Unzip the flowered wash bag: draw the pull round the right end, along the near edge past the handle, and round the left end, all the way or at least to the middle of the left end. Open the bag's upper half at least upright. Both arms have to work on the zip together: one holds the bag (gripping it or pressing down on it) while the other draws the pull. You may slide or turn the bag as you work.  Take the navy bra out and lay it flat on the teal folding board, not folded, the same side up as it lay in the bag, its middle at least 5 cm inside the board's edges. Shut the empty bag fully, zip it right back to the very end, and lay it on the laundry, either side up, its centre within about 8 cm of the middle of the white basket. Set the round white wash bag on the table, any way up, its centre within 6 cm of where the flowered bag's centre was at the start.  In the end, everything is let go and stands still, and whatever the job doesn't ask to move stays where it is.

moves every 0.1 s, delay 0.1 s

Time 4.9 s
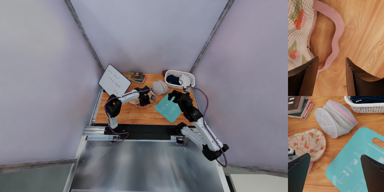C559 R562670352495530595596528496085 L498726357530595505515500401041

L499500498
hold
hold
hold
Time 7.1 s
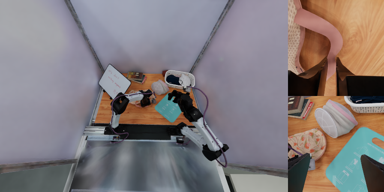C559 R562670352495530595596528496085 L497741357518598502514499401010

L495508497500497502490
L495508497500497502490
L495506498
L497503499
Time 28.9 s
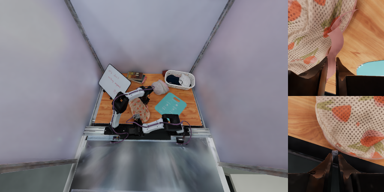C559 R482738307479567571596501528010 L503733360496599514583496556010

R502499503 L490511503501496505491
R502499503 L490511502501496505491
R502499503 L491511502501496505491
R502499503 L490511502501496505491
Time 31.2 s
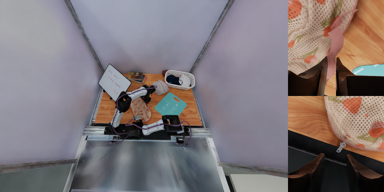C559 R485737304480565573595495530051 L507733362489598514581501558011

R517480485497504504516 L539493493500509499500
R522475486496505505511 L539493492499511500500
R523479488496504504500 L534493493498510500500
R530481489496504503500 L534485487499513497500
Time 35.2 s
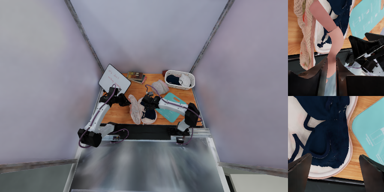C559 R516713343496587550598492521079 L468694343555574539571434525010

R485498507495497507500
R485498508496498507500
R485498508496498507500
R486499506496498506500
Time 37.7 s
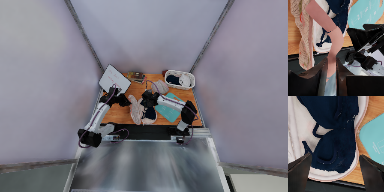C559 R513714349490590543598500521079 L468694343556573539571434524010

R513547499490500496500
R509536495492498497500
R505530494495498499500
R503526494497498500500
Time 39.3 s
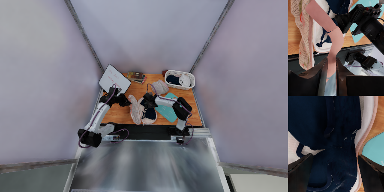C559 R514734352492592537598501519074 L468694343556574539571434524010

R508511490497499497492
R508511490497499497492
R507510491497499497492
R505507493497499498492
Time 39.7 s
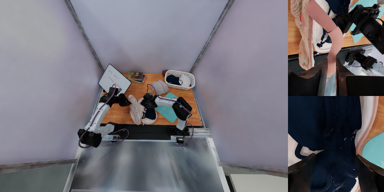C559 R515735352493593537598500519064 L468694343556574539571434524010

R502504495498499499492
R502502496499499499492
R502501498499499499492
R502500499499499499492
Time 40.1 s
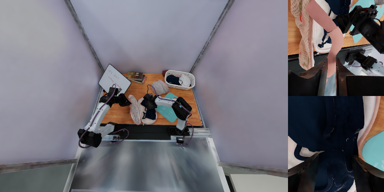C559 R516736351493593535598500520054 L468694343556574539571434524010

R503500499500500499495
R502500498500499499495
R502500498500500499506
R502500499
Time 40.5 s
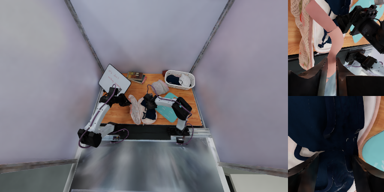C559 R516736351493593535598500520054 L468694343556574539571434524010

R503500499
R502500500
R502500500
hold
R501492502500498499500
R501484504
R501469507500492499500
R500455510500487500500
R504444515501481502500
R508437519502477504500
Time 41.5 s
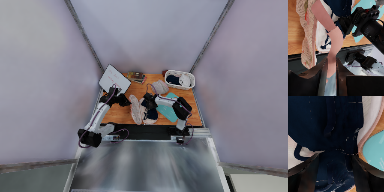C559 R518733350495595532596496527054 L468694343556573539571434525010

R512443517502473505500
R512452514502471505500
R509466508501469504500
R504473506502468505500
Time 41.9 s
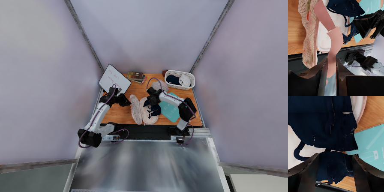C559 R524721354488595528588497548054 L468694343556573539571434525010

R501475507503468506500
R500475508504469508500
R506477507504469508500
R512480505503469508500
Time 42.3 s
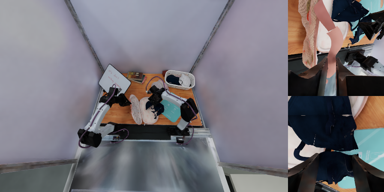C559 R528719354482596522571497571054 L468694343556573539571434525010

R524483502503471507500
R532486499502472506500
R526487498502477506500
R526487500502484507500
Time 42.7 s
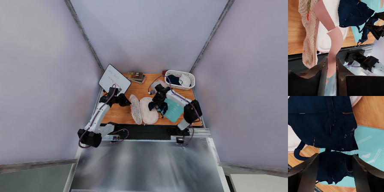C559 R539717354475596516552499586054 L468694343556573539571434525010

R527489501502489507500
R529490501502494507500
R532490503503500506500
R532491505503504506500
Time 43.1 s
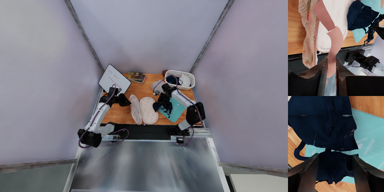C559 R551717354473596513545500589054 L468694343556573539571434525010

R528492506503506506500
R531493510503512506500
R531494512504516506500
R521492511504514506500
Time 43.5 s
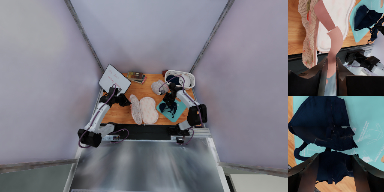C559 R563718355475596515553501585054 L468694343556573539571434525010

R518492514505516505500
R515491518506519505500
R517492521506524505500
R519494524507529504500
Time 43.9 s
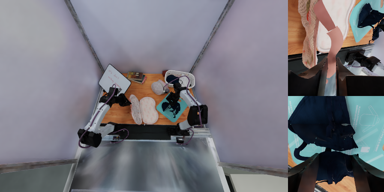C559 R571718356477596518565502576054 L468694343556573539571434524010

R511494521506522503500
R508495522506522503500
R507496522505523503500
R506496522505521503500
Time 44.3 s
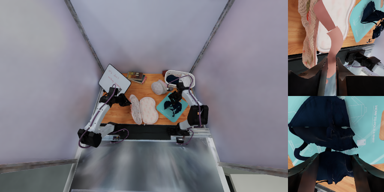C559 R576718359481595524579501561054 L468694343556573539571434524010

R505496523505521503500
R503495524506521502500
R504494526507522502500
R504493528507523502500
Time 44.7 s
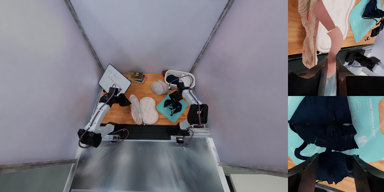C559 R577720360485596525588502547054 L468694343556573539571434524010

R503493530508523502500
R503492531508523501500
R502490530509518501500
R501487528509513502500
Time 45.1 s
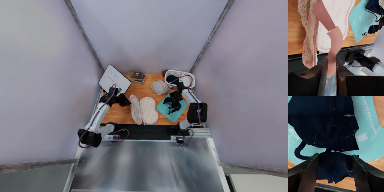C559 R578722362491596526595501530054 L468694343556573539571434524010

R499486526510508502500
R498485525509506502500
R499486524509505502500
R498486524509504502500
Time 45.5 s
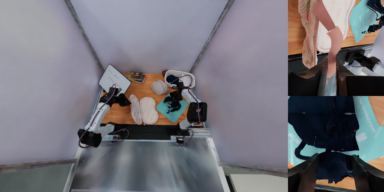C559 R579722363493596527597500525054 L468694343556573539571434524010

R499488521508503502500
R499493513505502501500
R499497506
hold
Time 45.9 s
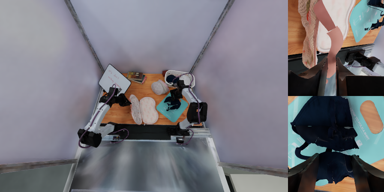C559 R578718368493594534598500522054 L468694343556573539571434524010

hold
hold
hold
hold
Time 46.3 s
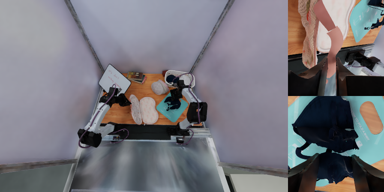C559 R578718369493594534598500521052 L468694343556573539571434524010

R500500499500499500506
hold
hold
hold
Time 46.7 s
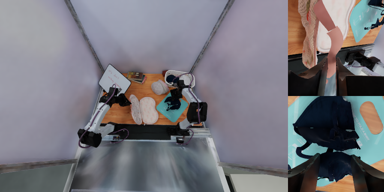C559 R578718369493594534598500521050 L468694343556573539571434524010

hold
R501503493 L511500502499500502500
R502505487 L523500503499500503500
R503510480 L536499505498499505500
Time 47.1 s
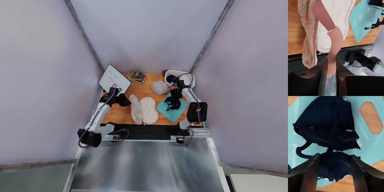C559 R578718369493594534598500521050 L470694343556574538572434523010

R503513474 L542498508498496506500
R502512475 L536497511498493506500
R501515479 L536497513498491506500
R501518482 L536498515498490507500
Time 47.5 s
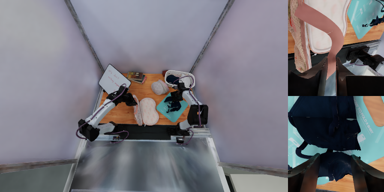C559 R579721363493594533598500520050 L483694342553578533577439520010

R501518484 L534498514498490507500
R501522489 L536500514498490509500
R501524495 L535501513497490510500
R500525498 L531502512497490510500
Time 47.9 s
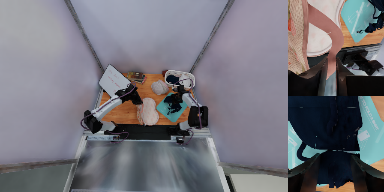C559 R580726359493594534598500520050 L497694345548582531581445522010

R500528500 L529510512496490512500
R499531501 L526516511495490515500
R499530501 L523518510495491515500
R499523499 L523523509495491516500
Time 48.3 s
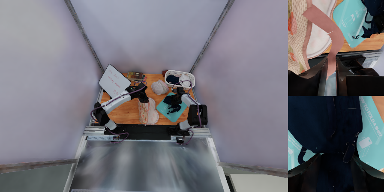C559 R580732361493593535598499521049 L510695349540586530584452525010

R499517494498499500506 L520526507495491517500
R499514490497499500500 L517523506495492516500
R499511490497499500520 L518526506496492517500
R499511490497499500520 L517529505495493518500
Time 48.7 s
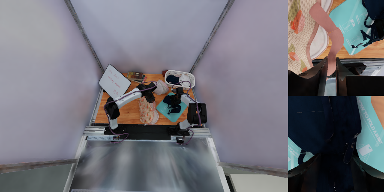C559 R580734362493593537598499521051 L522701352530592527588463529010

R499510490497499500516 L514527504496493517500
R499509491 L511532503496494517500
R499505494 L507536502496494518500
R499503496 L504531502496494517500
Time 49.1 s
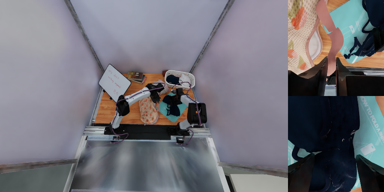C559 R580736360493593535598499521069 L532710354519595523591474532010

R499501498 L503535501497495517500
L500536499496496517500
L498535498497496516500
L494524497498496513500
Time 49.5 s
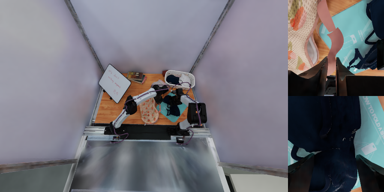C559 R580737360493594535598499521069 L538721356509598520593484533010

L490521496498496512500
L489516495499496511500
L492515497500497510500
L491515497500497510500
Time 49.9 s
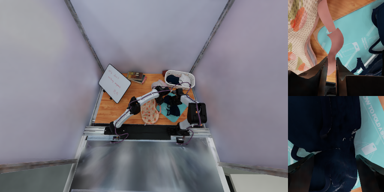C559 R580737360493594535598499521069 L539727356504598517594490534010

L490515496499497510500
L489512496500497509500
L488510495500497509500
L488510495500498508500
